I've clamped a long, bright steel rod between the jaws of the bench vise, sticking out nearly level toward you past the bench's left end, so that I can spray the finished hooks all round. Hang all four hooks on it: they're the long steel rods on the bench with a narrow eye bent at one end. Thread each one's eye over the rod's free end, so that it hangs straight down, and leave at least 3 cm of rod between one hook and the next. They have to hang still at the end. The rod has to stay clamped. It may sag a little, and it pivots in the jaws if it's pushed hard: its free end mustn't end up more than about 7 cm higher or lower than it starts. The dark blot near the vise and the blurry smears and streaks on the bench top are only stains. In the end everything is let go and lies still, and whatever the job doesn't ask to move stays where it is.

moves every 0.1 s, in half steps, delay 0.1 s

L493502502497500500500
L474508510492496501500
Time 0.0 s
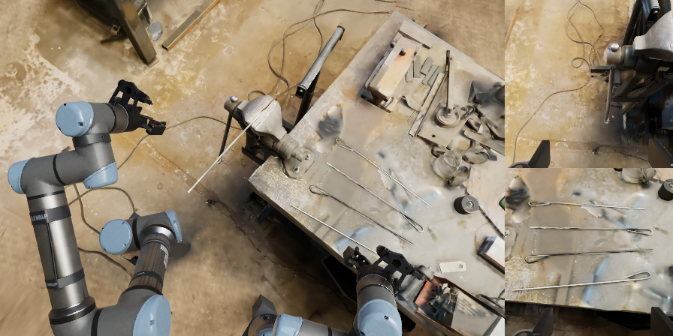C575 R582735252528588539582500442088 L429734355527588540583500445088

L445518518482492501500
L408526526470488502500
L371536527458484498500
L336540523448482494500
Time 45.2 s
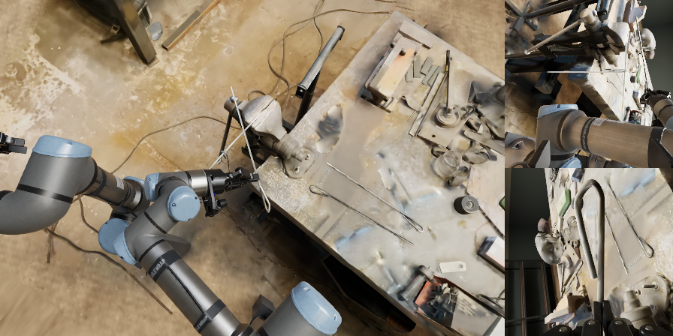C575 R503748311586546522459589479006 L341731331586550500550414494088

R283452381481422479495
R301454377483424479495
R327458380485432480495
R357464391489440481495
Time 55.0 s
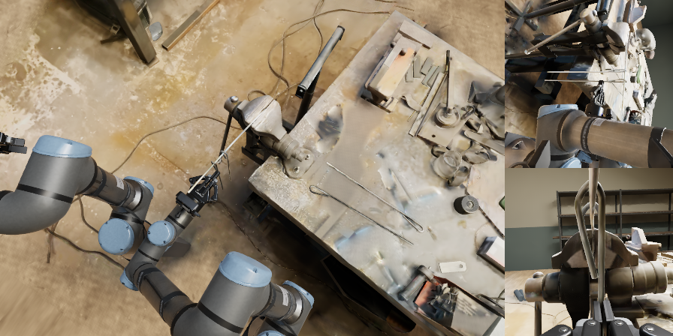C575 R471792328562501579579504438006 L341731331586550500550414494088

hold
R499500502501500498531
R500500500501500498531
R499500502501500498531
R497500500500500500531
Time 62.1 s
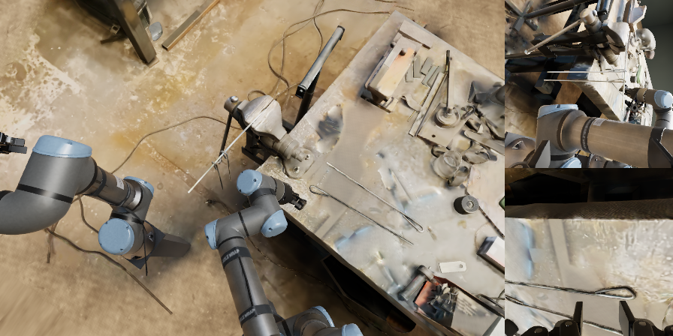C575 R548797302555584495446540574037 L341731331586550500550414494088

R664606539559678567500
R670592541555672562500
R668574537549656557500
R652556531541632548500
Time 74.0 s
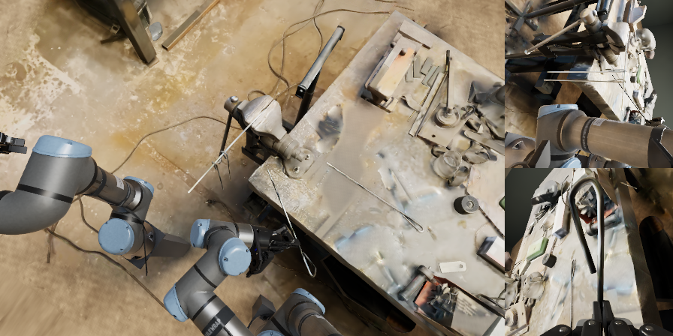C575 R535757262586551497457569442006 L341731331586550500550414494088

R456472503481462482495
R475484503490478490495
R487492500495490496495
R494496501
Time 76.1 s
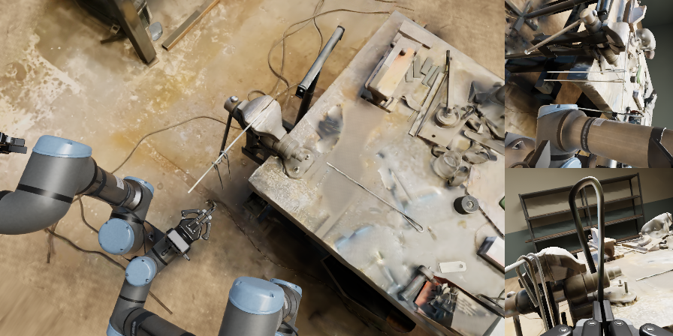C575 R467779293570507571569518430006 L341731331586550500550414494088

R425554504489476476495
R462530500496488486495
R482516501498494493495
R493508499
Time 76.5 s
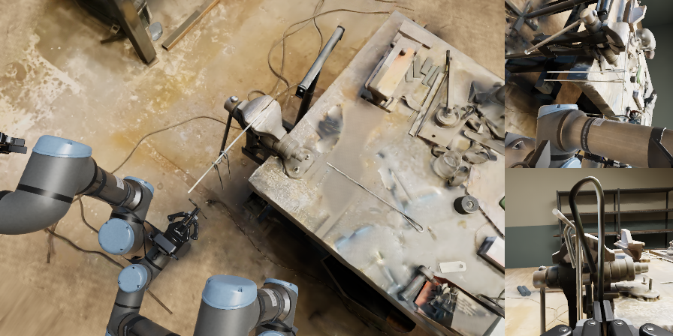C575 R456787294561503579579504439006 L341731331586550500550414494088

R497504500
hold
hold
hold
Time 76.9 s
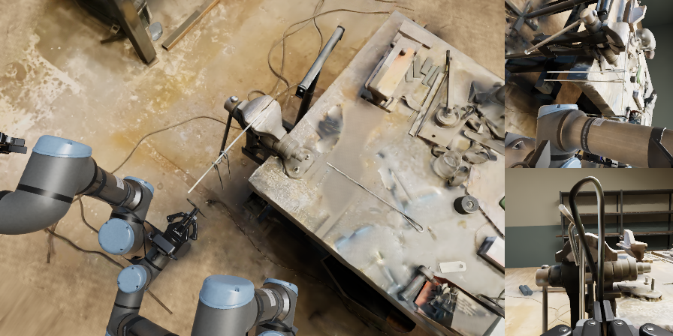C575 R455787294560502580580503440006 L341731331586550500550414494088

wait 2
R495498506
R487498513
R481498521
R476498524
R477500525
R480500525
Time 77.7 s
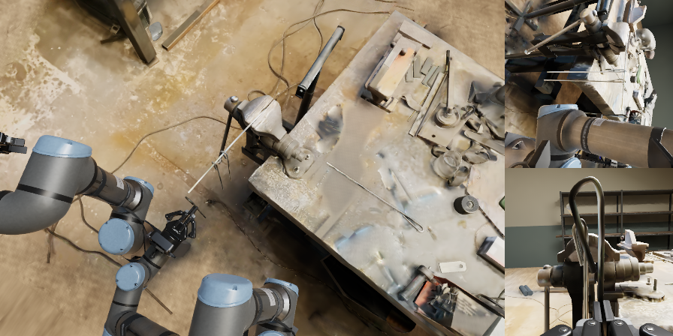C575 R453787296560502580580503440006 L341731331586550500550414494088

R486500524
R490500525
R497500523
R503502522
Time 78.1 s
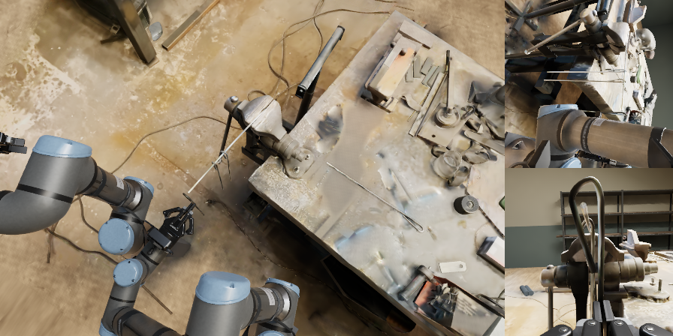C575 R451787299560502580580503440006 L341731331586550500550414494088

R507502521
R511502519
R511502519
R513502518
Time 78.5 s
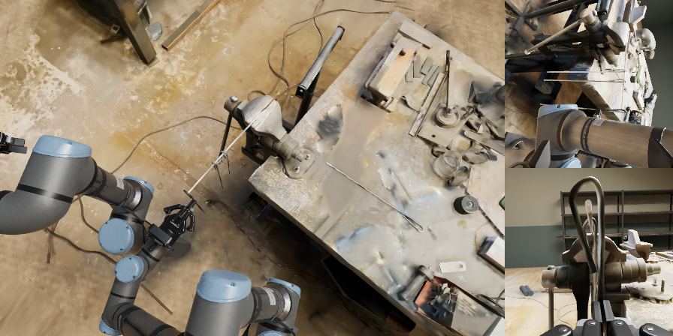C575 R452788301560502580580503440006 L341731331586550500550414494088

R513502518
R513502518
R515502522
R518502525
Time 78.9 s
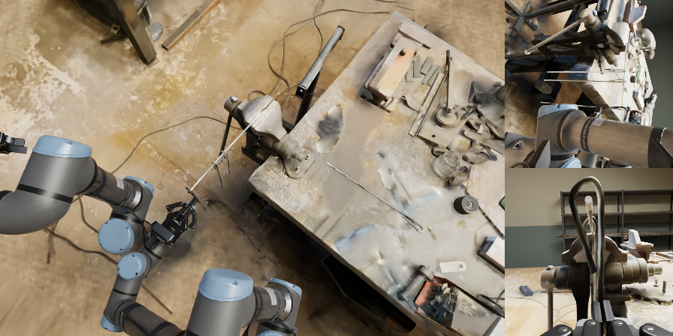C575 R454788303560502580580503440006 L341731331586550500550414494088

R522502527
R523502529
R523502532
R523502532
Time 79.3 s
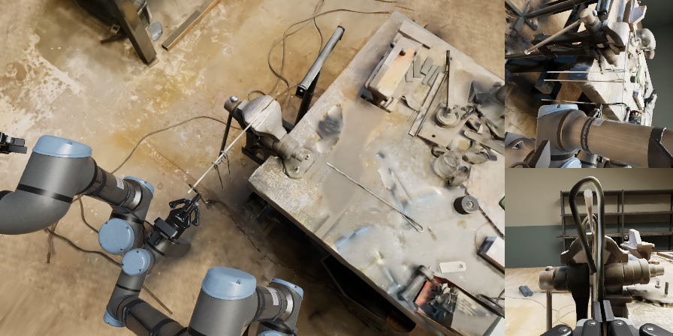C575 R456788306560502580580503440006 L341731331586550500550414494088

R518502525
R517502524
R517502521
R515502520
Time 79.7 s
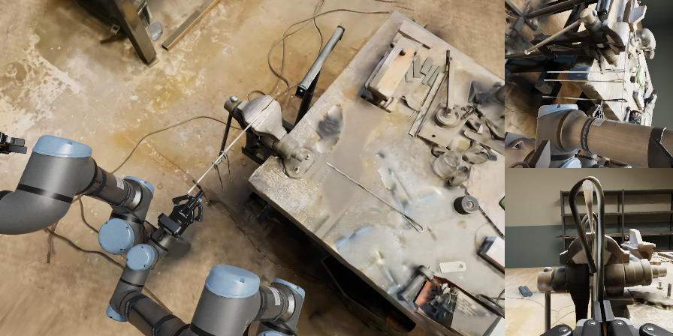C575 R459789310560502580580503440006 L341731331586550500550414494088

R515502520
R513502518
R513502518
R510502516
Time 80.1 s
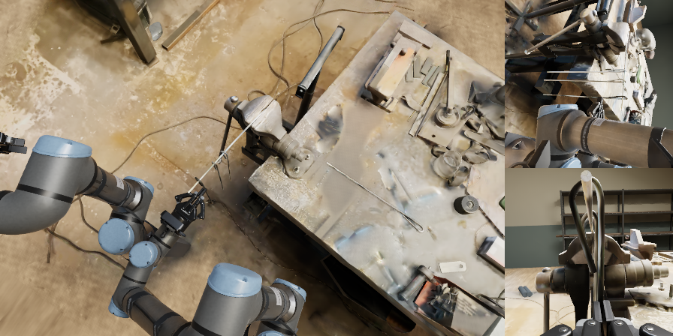C575 R460789312560502580580503440006 L341731331586550500550414494088

R510504516
R509504515
R509506515
R507506513
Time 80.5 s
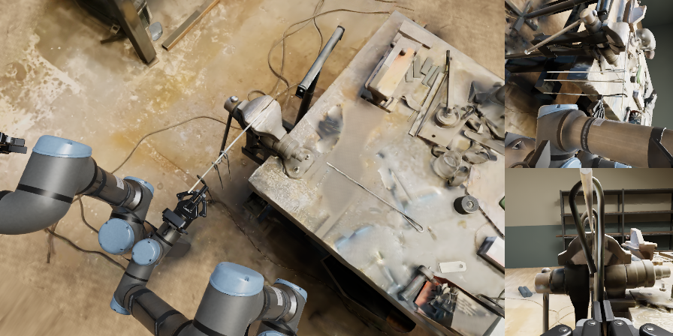C575 R462790314560502580580503440006 L341731331586550500550414494088

R506506512
R507506511
R504504508
R504504508503500500495
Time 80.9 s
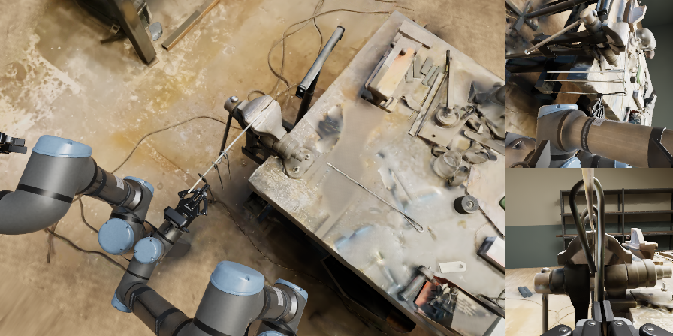C575 R463790315560502580580503440006 L341731331586550500550414494088

R502504507
R502504507
R502504507
R502504507
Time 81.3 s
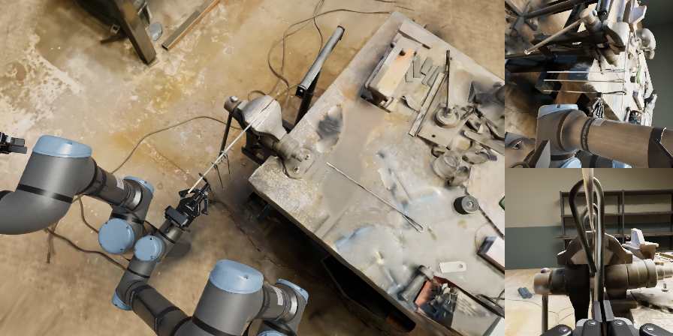C575 R463791316560502580580503440006 L341731331586550500550414494088

R502504507
R502504507
R502504507
R502504507
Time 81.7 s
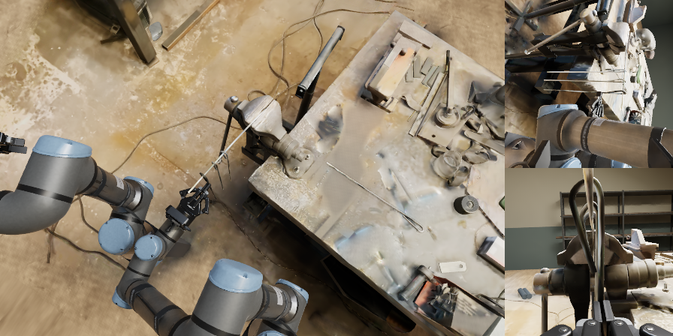C575 R464791317560501580580503440006 L341731331586550500550414494088

R502504507
R502504507
R502504507
R501502506
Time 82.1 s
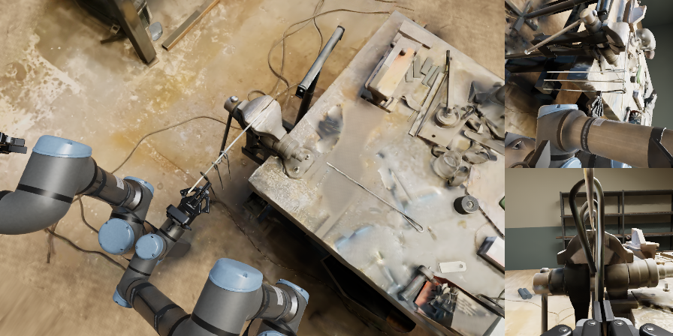C575 R464792317560501580580504440006 L341731331586550500550414494088

R499502504
hold
hold
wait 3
R500500500500500500532
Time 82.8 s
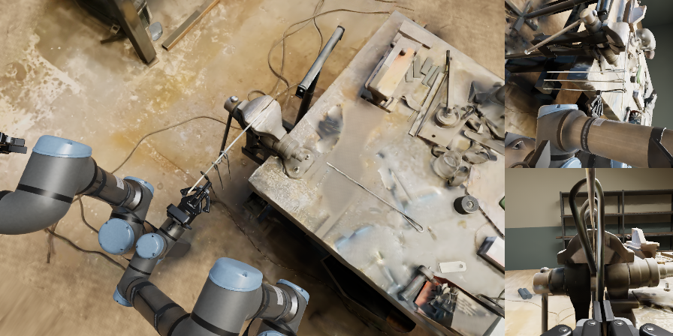C575 R464792318560501580580504440006 L341731331586550500550414494088

R500500500500500500532
R500500500500500500532
R500500500500500500532
R501500498500500500522
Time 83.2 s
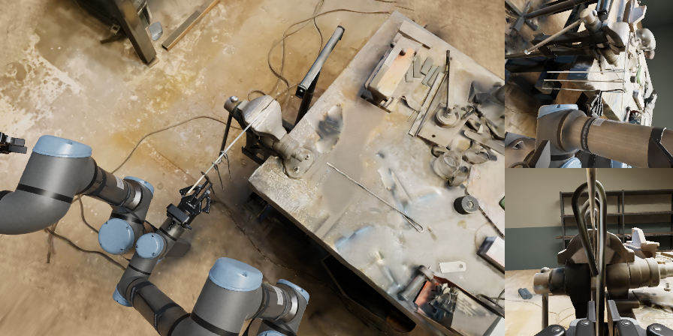C575 R464792318560501580580504440022 L341731331586550500550414494088

R501500498500500500508
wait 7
R496492492
R491484485
R489480478
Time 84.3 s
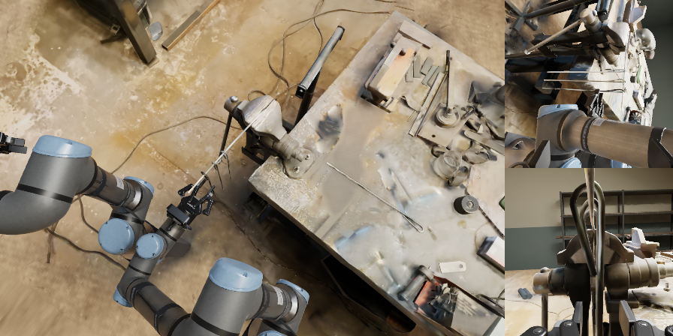C575 R464792318560501580580504440037 L341731331586550500550414494088

R487476474
R485474470
R486474473
R488480480
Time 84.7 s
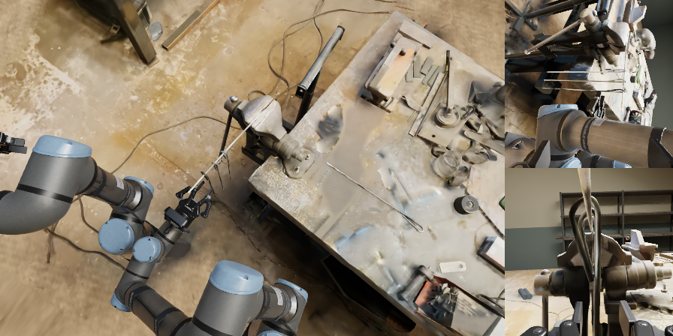C575 R463789315560501580580504440037 L341731331586550500550414494088

R493488487
R495492493
R497496498
hold
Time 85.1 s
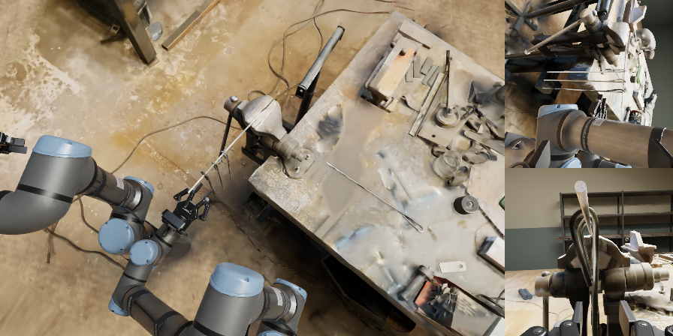C575 R462788313560501580580504440037 L341731331586550500550414494088

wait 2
R506492492500502503500
R528476474500510513500
R556458445499518527500
R586448415495528545500
R603452390490532561500
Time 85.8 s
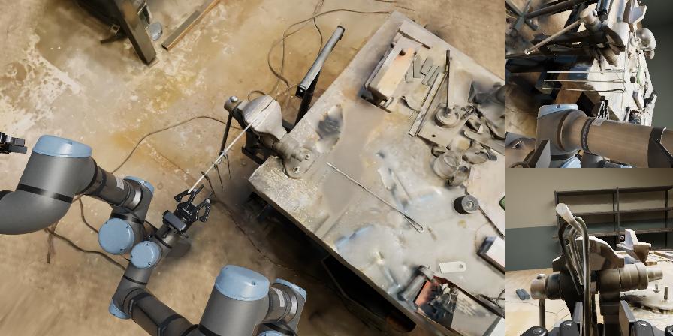C575 R464785310563504577577508437037 L341731331586550500550414494088

R607468376481532572500
R597488372477528577500
R577506385473520573500
R551514410477512558500
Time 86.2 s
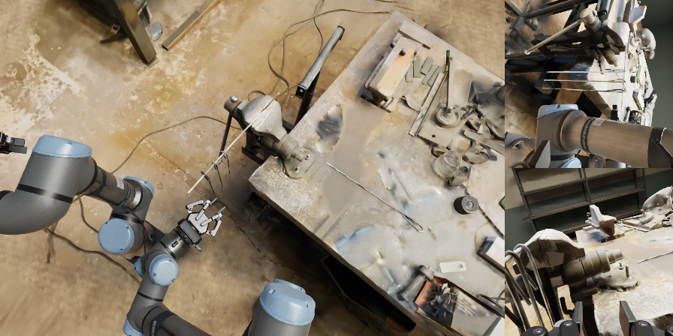C575 R477779296569527567563524426037 L341731331586550500550414494088

R532514441483506540500
R515510466490502523500
R508508483496502512500
R505504491498500506500
